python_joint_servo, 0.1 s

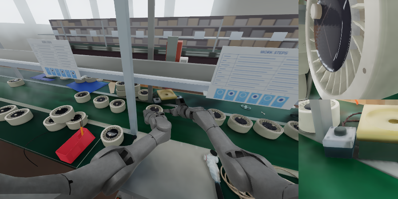R joints -47 -11 -8 -71 5 -32 21, 637 -149 63, 80 34 -50, 37 -93 -4, 116. L joints 41 -11 47 -58 68 62 -21, 574 59 62, 82 26 -51, -48 -15 -86, 25. Base. Camera -116 26 643, 84 0 -54, 0 -100 0
right.servo_j([-0.812, -0.187, -0.145, -1.231, 0.085, -0.554, 0.362])
right.gripper.move(0.116)
left.servo_j([0.724, -0.191, 0.813, -1.007, 1.187, 1.088, -0.361])
left.gripper.move(0.025)
base.move(0.000, 0.000, 0.000)

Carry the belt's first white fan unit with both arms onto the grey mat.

right.servo_j([-0.816, -0.183, -0.148, -1.236, 0.093, -0.560, 0.377])
right.gripper.move(0.119)
left.servo_j([0.730, -0.186, 0.823, -1.024, 1.190, 1.077, -0.367])
left.gripper.move(0.026)
